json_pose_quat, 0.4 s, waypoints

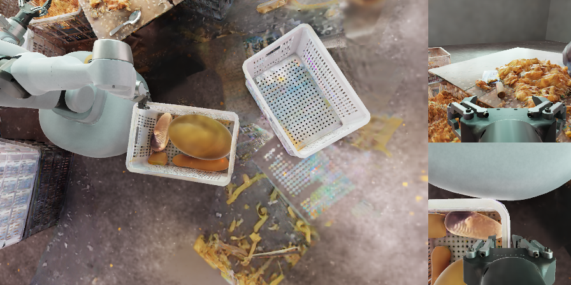R 52 -369 269, -9 8 -99, 99 10 -8, 31. L 416 201 438, 95 -15 -28, -15 -99 0, 102. Camera -41 -905 1438, -1 14 -99, 26 -96 -14
{"right": {"position": [0.052, -0.369, 0.269], "rotation": [0.060, -0.671, -0.739, 0.002], "gripper": 0.031}, "left": {"position": [0.416, 0.201, 0.438], "rotation": [0.048, 0.797, -0.059, 0.599], "gripper": 0.102}}

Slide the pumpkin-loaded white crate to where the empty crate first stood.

{"right": {"position": [0.034, -0.343, 0.239], "rotation": [0.073, -0.666, -0.742, 0.021], "gripper": 0.030}}
